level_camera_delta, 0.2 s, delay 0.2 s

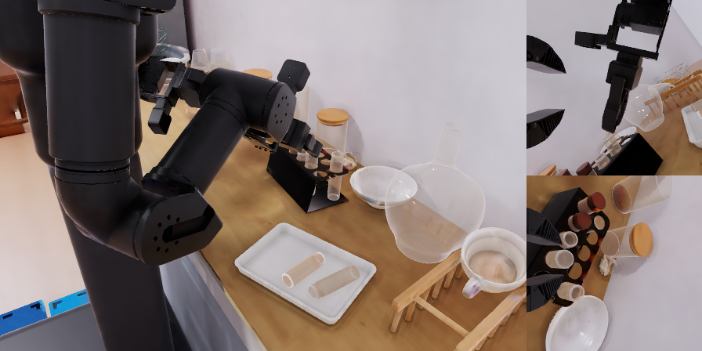R 96 440 822, 43 64 63, 83 0 -56, 37. L -43 340 876, 94 3 -35, 17 82 54, 46. Camera 580, 0 53 85, 100 0 0

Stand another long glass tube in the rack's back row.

R515531524500500500501 L504500497501500499504
